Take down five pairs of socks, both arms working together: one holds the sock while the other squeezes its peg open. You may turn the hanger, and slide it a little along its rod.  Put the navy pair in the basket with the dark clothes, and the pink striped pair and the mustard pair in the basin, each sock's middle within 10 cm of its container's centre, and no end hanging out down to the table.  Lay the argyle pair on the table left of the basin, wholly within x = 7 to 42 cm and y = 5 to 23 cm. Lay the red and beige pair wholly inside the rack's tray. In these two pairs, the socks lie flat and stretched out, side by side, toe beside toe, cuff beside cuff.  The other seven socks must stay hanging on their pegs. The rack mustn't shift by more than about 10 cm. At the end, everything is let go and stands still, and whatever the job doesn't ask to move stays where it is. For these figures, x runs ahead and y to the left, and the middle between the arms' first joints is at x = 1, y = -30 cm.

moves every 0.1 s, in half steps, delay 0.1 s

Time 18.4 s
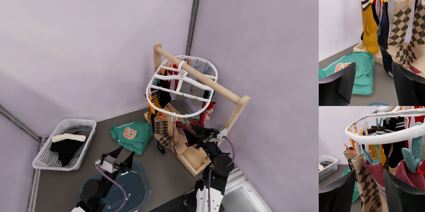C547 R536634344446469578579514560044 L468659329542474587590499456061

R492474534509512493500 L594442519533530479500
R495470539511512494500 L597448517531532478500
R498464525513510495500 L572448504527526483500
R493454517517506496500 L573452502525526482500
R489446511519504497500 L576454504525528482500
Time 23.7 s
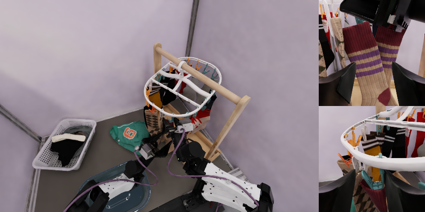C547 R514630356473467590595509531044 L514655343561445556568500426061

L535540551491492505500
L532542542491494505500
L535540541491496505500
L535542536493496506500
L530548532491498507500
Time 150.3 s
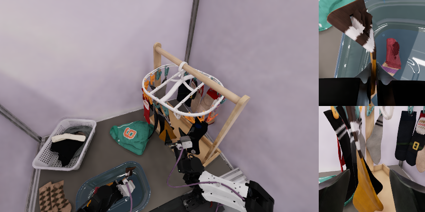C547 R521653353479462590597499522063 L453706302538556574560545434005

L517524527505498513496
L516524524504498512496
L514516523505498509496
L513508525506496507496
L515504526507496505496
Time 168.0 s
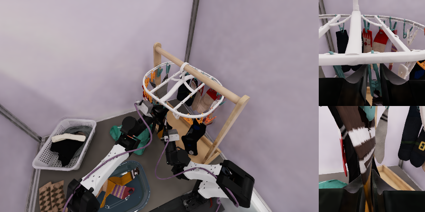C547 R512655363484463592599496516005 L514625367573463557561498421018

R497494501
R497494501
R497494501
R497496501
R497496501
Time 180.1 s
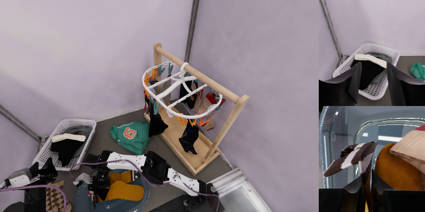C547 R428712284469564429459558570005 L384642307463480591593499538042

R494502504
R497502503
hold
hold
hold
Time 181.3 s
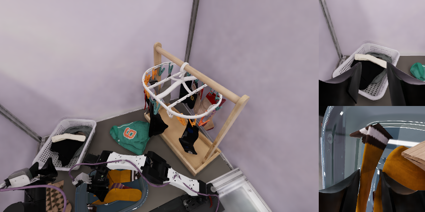C547 R426712285467564430457556571030 L384642307463480591593499538042

R507502499
R507502499
R507502499
R507502499
R515456517
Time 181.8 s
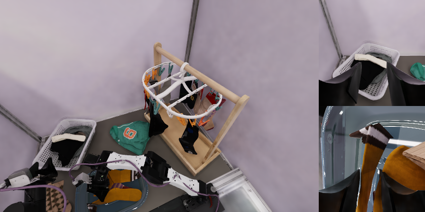C547 R426713285468564430458556571030 L384642307463480591593499538042

R520410534
R531376550504502502500
R537358557507502505500
R564386550515504500500
R579396539524506499500
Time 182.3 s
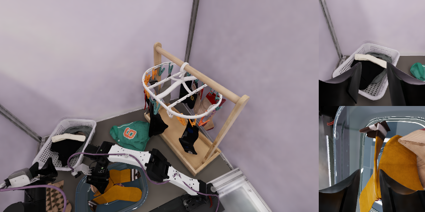C547 R429698294465567435462553576030 L384642307463480591593499538042

R588408532534508501500
R588408534543510507500
R559426529535508510500
R549438533538510514500
R546450536538512512500
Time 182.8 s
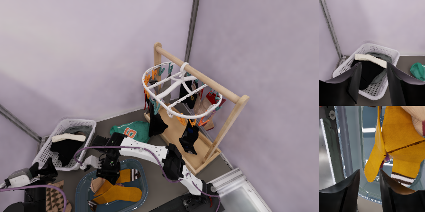C547 R445685301462580453468536587030 L384642307463480591593499538042

R540466528532510507500
R544448529537512511500
R546438530540512514500
R539450521533510509500
R545440523535512510500
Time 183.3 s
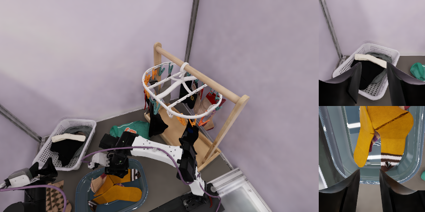C547 R456680307459588475474515595030 L384642307463480591593499538042

R547442528538514512500
R543458522532512507500
R548448524536512508500
R549440529539514510500
R543456522532512507500
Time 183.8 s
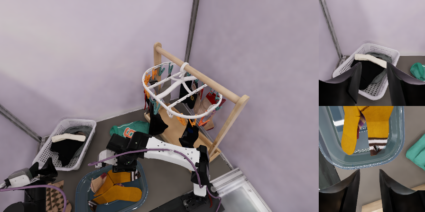C547 R465673311456590497481494598030 L384642307463480591593499538042

R551450528536514508505
R556446532539516510505
R546458526532514507500
R550448530537514509500
R553446535540516508500
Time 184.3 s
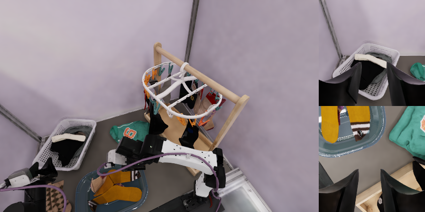C547 R475665316454587518488474596034 L384642307463480591593499538042

R547458528534514506500
R552450532538516507500
R559446535541518506500
R549458529534514506500
R556450532538516507500
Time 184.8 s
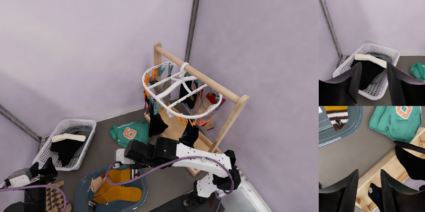C547 R485659321455580540496453588034 L384642307463480591593499538042

R563448537541518506500
R550456532535516504500
R556448536539516505500
R562446539543518505500
R552456530538514503500
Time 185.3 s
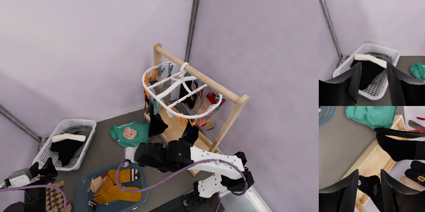C547 R495653326458570557503438578034 L384642307463480591593499538042

R557446535541516506500
R560440538545518506500
R549450533538514503500
R553442533543516505500
R558438537545516506500
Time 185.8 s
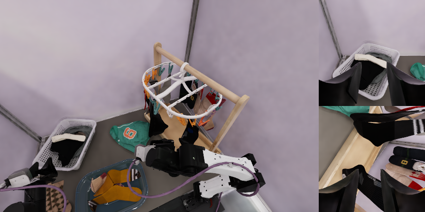C547 R506646331462556574510423563034 L384642307463480591593499538042

R546448530540514504500
R555440534543516505505
R558434537547518507505
R546446530540516504500
R554436531541518506500
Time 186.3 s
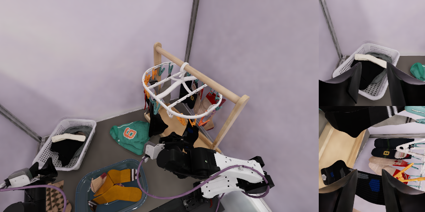C547 R517640336467535588514410541038 L384642307463480591593499538042

R559428535544520508500
R550444532537518505500
R554440531539520501500
R561428530538520503500
R550440525532518500500
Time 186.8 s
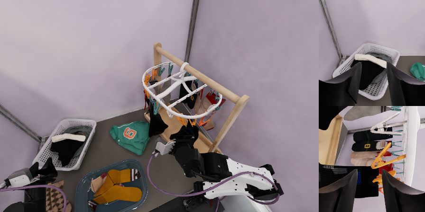C547 R528633341475514596520404520038 L384642307463480591593499538042

R561442525528522496500
R566442523522524494500
R564452522518522492500
R569456522514522488500
R563462520511520485500
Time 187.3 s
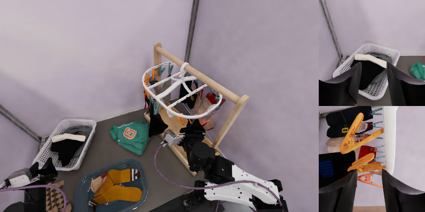C547 R543626345495503600518402503038 L384642307463480591593499538042

R556466521509518484500
R533470514507508488500
R523472512508502492500
R518472510508500492500
R521472511507502494500
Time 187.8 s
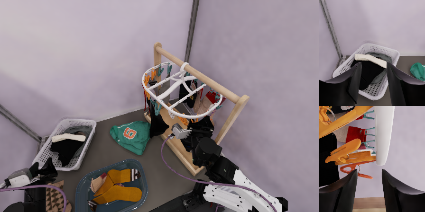C547 R554624348509500600509400500038 L384642307463479591593499538042

R520474510507502494500
R511476509506498496500
R508474508507498499500
R508474508507496499500
R508474508507498499500
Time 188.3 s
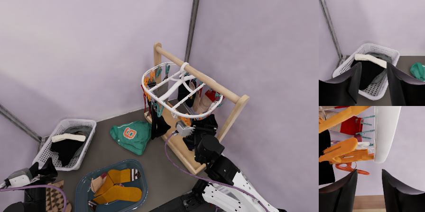C547 R558623349515500599505400499038 L384642307463479591593499538042

R508474506507498499500
R502474505506496500500
R498474504508494501500
R495476502507492503500
R493476501507492503500
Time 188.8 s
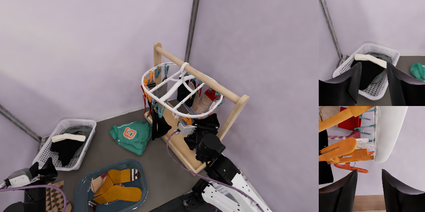C547 R561623350518499598502400499038 L384642307463479591593499538042

R493476501507492503500
R494476500507494503500
R496476500507496503500
R498480499507498503500
R501482498505498504500
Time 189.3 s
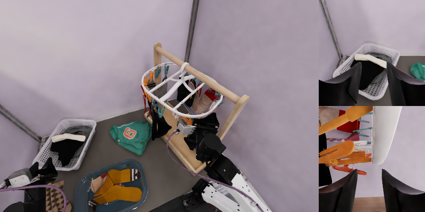C547 R560621351516497599503400497038 L384642307463479591593499538042

R501486498
R501492498
hold
R499506502
R499506502
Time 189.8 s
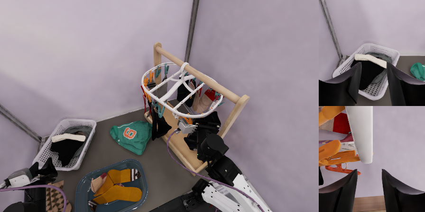C547 R560619350515496599505400495038 L384642307463479591593499538042

R499506502
R499506502
R499506502
R499506502
R499506502
R499506502
R499504502
R500504500
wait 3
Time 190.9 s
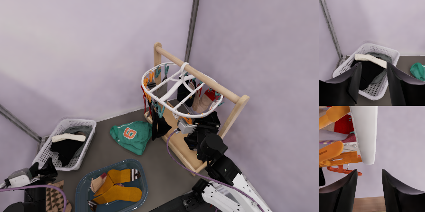C547 R560620350515496599504400496038 L384642307463479591593499538042

hold
R498500510501486498500
R493500521502470496500
R488500530502456494500
R472496530502440494500
R456496523502444496500
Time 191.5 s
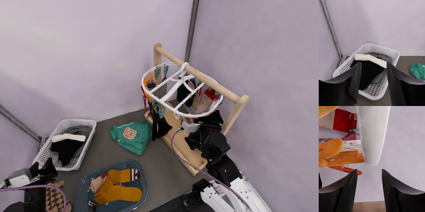C547 R565620354511496599502400496038 L384642307463479591593499538042

R444496514503450499500
R440492503504460500500
R458488498504474500500
R476488494504484500495
R483488493504490500495
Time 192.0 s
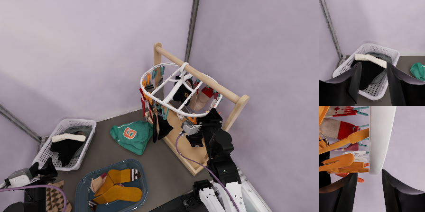C547 R560621356494498600501400498038 L384642307463479591593499538042

R488488493506492500495
R496488494506498502495
R500492496504500502495
R503494499502502501495
R504494500502502501495
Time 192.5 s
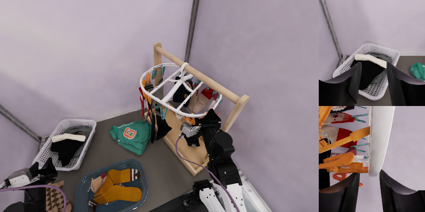C547 R558620355489497599502400497029 L384642307463479591593499538042

R504494500502502501495
R504494500502502501495
R504494500502502501495
R504494500502502501495
R502496501502502501495
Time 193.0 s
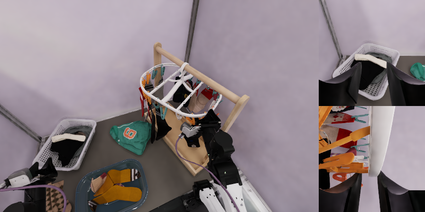C547 R558620355489496599502400497021 L384642307463479591593499538042

R500496500502502501495
R500496500502500501495
R502498501500502500495
R502500501500502500495
R502500501500500500495
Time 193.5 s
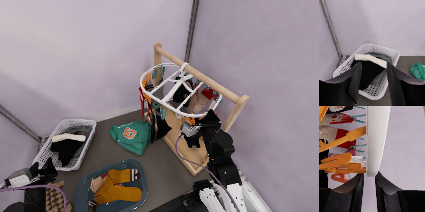C547 R558620355489495599502400496015 L384642307463479591593499538042

R502502501500500500495
R502502501499500497495
R497502501499500497508
hold
hold
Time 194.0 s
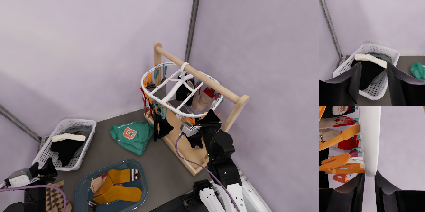C547 R558620355489495599503400496014 L384642307463479591593499538042

hold
hold
hold
R484500491
R468498482498504499500
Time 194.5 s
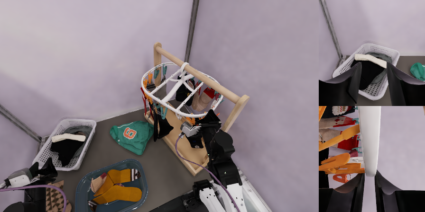C547 R558620355490495599503400496014 L384642307463479591593499538042

R456498475498506499500
R455498473499510497500
R460500477498514495500
R469500481498520495500
R476498484499526497500
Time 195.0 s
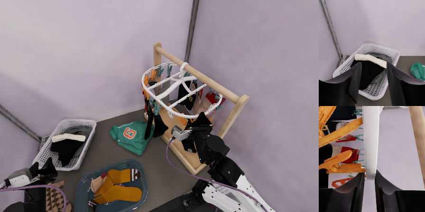C547 R545619350485497599502400497014 L384642307463479591593499538042

R478496484500526500500
R469496487500524500500
R462498488498522499500
R447500491498520499500
R433500494497516497500
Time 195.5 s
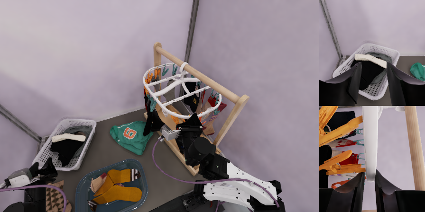C547 R537618348497497600505400497014 L384642307463479591593499538042

R420498499496512498500
R409498505496506500500
R399500514495500507500
R387506522494494508500
R407512520497490503500
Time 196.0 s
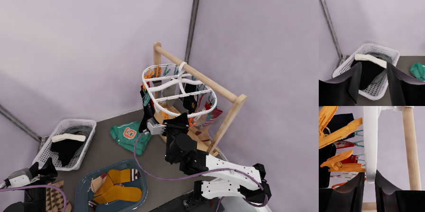C547 R524614348510500600514401499014 L384642307463479591593499538042

R403516525497486501500
R399520529496486498500
R390516541497490497500
R393510549498494499500
R421516539500492496500
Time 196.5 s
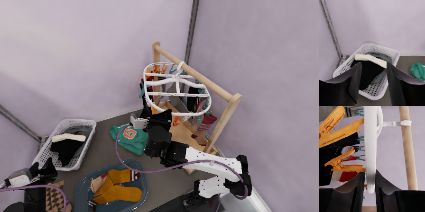C547 R508613352512502599517401500014 L384642307463479591593499538042

R419518549501492492500
R415520558500494489500
R421516554502492490500
R421514565503494488500
R416520571502494479500
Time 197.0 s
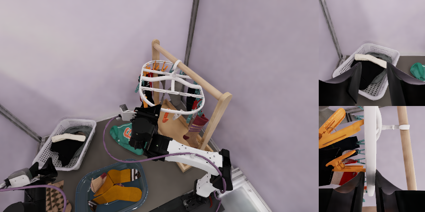C547 R498614359518502598517401499014 L384642307463479591593499538042

R431510558502492484500
R433500563504494484500
R440490566506498485500
R452484554506496490500
R466490540506494492500
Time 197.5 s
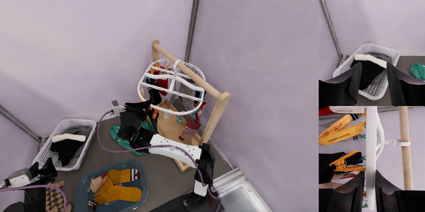C547 R487615369524500597511401497014 L384642307463479591593499538042

R487494521504492491500
R493490512503492493527
R493490512504490495527
R493494512502492494520
R494496510502492494500
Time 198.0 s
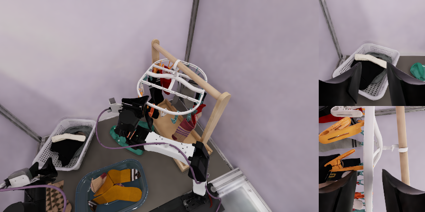C547 R485615371522498598508400496040 L384642307463479591593499538042

R498500506500496496500
R502500505
R506502502
R506502500
R505502498
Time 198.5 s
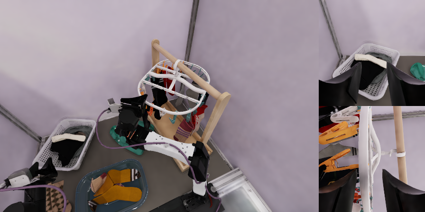C547 R484615372519497598505400496040 L384642307463479591593499538042

R502502475498492516500
R497504449497484529500
R504508432499480534500
R509512421502478536500
R515528426507480529500
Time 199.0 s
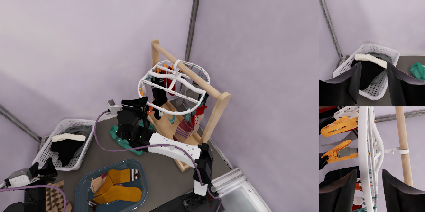C547 R486614365512500599518402498040 L384642307463479591593499538042

R518536436511482526500
R520534441513480531500
R522522442514476538500
R527512440513472547500
R529508441513468553500
